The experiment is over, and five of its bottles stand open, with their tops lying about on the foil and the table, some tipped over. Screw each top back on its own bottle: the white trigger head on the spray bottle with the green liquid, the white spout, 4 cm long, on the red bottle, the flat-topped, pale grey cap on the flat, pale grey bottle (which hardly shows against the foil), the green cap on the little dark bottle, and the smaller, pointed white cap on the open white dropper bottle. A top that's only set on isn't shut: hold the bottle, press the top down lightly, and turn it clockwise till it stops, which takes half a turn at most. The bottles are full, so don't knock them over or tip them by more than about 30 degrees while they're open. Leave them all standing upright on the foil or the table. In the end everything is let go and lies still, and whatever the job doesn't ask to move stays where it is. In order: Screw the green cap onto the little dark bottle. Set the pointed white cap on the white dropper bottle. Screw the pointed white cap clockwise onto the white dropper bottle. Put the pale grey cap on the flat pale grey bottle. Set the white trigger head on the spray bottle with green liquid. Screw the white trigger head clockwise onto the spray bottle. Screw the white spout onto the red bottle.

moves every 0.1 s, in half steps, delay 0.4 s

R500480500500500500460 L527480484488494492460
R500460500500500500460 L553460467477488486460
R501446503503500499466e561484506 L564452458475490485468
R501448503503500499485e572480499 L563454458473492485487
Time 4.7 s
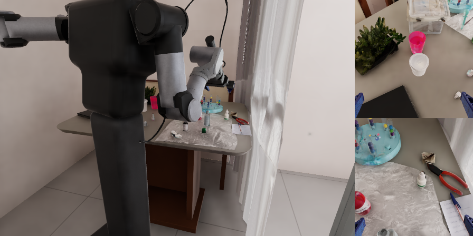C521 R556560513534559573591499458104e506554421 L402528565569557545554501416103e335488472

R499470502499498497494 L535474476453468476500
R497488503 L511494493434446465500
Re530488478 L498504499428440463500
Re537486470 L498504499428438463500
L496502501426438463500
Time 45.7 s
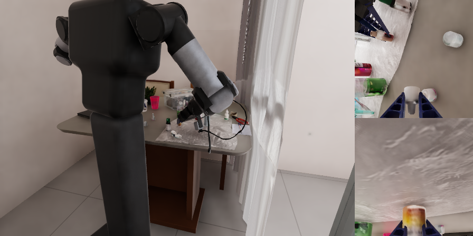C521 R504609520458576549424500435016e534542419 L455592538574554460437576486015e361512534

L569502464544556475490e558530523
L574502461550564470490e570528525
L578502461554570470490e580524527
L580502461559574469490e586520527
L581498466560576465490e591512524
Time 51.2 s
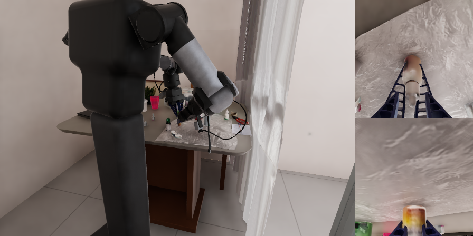C521 R503609520458576549424500435016e534542419 L503597519515598485569501573029e429512545

L499494502516492520500
L505492497513494513500
L504498501504458506500
L501500503501422503500
L503500499500414500500
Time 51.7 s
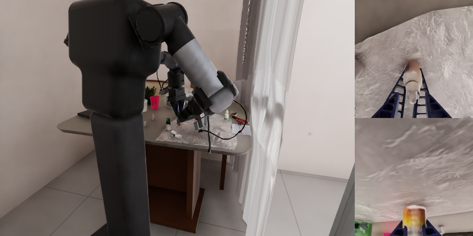C521 R503609520458576549424500435016e534542419 L503596519501600499563501578029e439509541

L501498496499414497500
L501498496498414499500
L501500498500414500500
L503500497500412500500
L502500494498414499500
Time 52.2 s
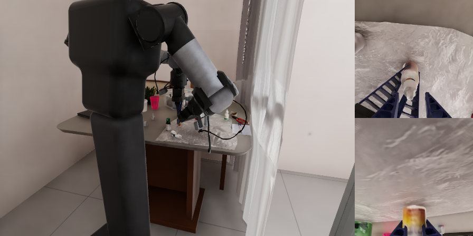C521 R503609520458576549424500435016e534542419 L503595520495600501512500599029e443510538

L503498497498452499500
L501500496500490500500
hold
hold
hold
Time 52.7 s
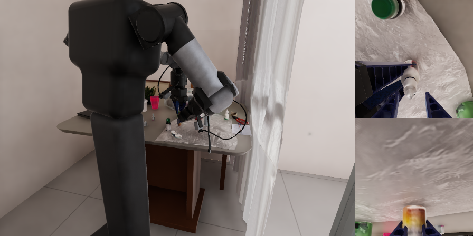C521 R503609520458576549424500435016e534542419 L503595520496600497439500579029e442513537

hold
L501502498
L501504498
L500506500
L500508500
L500508500e494526492
L500508500e493530489
L501508496
L503506499
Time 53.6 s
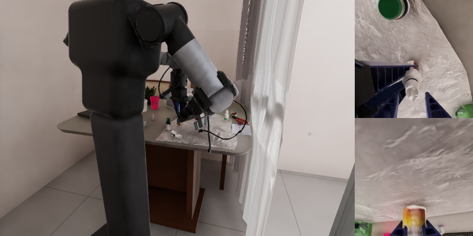C521 R503609520458576549424500435016e534542419 L503596519496600498437500578029e442514537

L503504499
L500502500500500500470
L500502500500500500470e495512496
L500502500500500500484e495512496
L500502500498500499486
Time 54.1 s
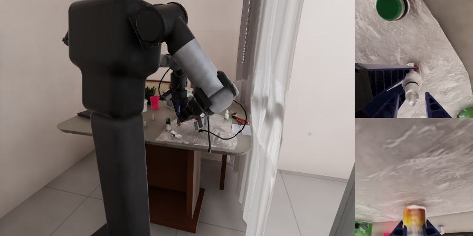C521 R503609520458576549424500435016e534542419 L504598519496600498437500578029e441517535

L499502502498500499486
L499502502500500500486
hold
hold
hold
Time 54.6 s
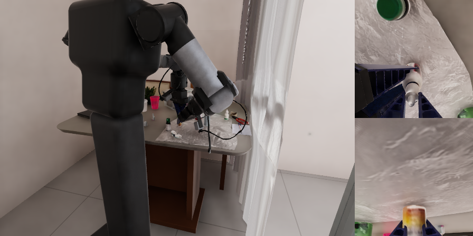C521 R504609520458576549424500435016e534542419 L504598519497600497437500578015e441518534

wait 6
L497504501500528500490
L497504501500556500490
L499504502500564500490
L499504502500566500490
L499504502500566500490
L499502502502566501490
L499502502502564501490
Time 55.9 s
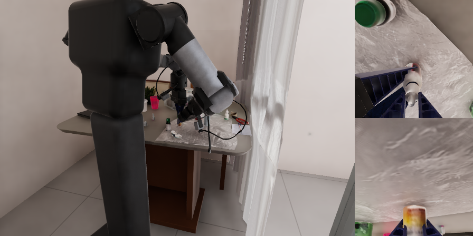C521 R504609520458576549424500435016e534542419 L504598519496600498461500592015e441517535

L499502502500564500490
L499502502500566500490
L499502502500566500490
L499504502500564500490
L500504500500564500490
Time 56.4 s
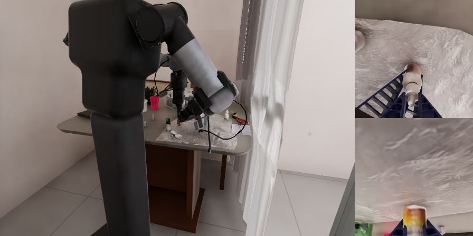C521 R504609520458576549424500435016e534542419 L504598519496600501522500597015e442514536

L500502500500566500490
L500502500500566500490
L500502500500564500490
L500504500500564500490
L500506500500566500490
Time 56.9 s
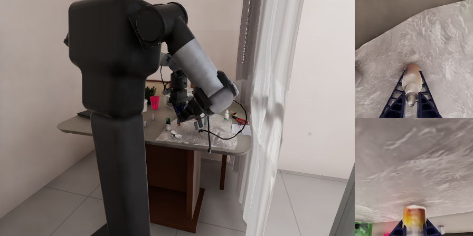C521 R504609520458576549424500435017e534542419 L504598519497600503576500566015e443512536

L500506500500566500490
L500504500500566500490
L500504500500564500490
L498504499500564500490
L498502499500566500490
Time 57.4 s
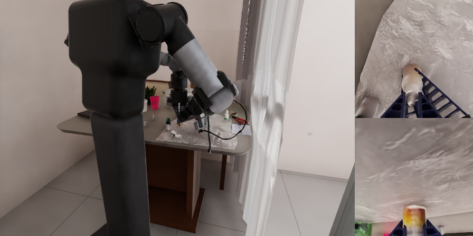C521 R504609520458576549424500435017e534542419 L504599519500600504600500509015e444510537

L498502499500566500490
L498502499500566500490
L500500500500500500490
L500500500500500500490
L500500500500520500490
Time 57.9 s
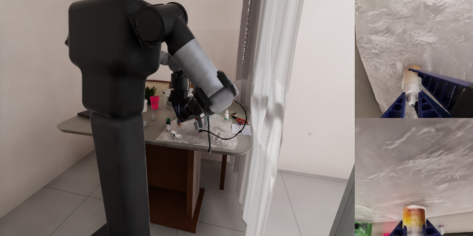C521 R504609520458576549424500435016e534542419 L504599519502600504586500449015e445508537

L500500500500508500490
hold
L498500499500496500490
L498502499499494502490
L498504499499494502490
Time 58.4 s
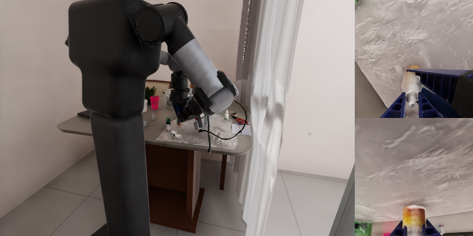C521 R503609520458576549424500435016e534542419 L504599519503600503575500434015e445508537

L498506499
L498506499500520500490
L498504499500546500490
L500500500500500500490
L500500500500500500490
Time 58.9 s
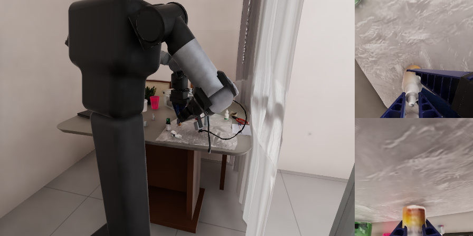C521 R503609520458576549424500435016e534542419 L504599519503600503577500436015e445508537

L500500500500516500490
hold
hold
hold
R500500500500500500519 L500502500500498500514
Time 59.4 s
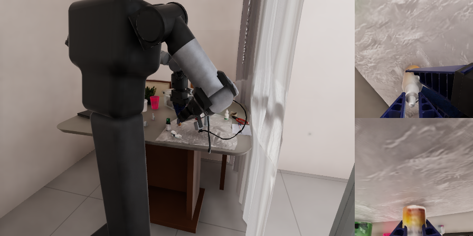C521 R503609520458576549424500435016e534542419 L504599519503600503566500425015e445508537

R500500500500500500519 L500502500500498500510
R500500500500500500514 L500500500500500500507
hold
hold
hold
hold
